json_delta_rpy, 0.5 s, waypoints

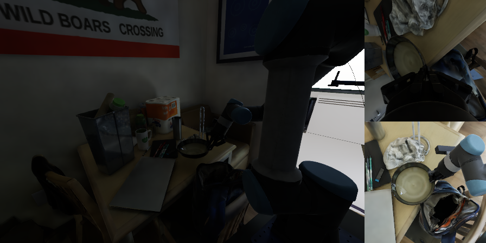R 460 -68 125, 24 40 -88, -64 -62 -46, 7. Camera 18 486 558, 73 -58 -36, -63 -77 -3

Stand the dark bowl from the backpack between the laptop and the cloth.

{"arm": {"position": {"x": 38.0, "y": -2.1, "z": -59.2}, "rotation": {"roll": 0.1, "pitch": -5.7, "yaw": 2.7}, "grip": 0.00}}
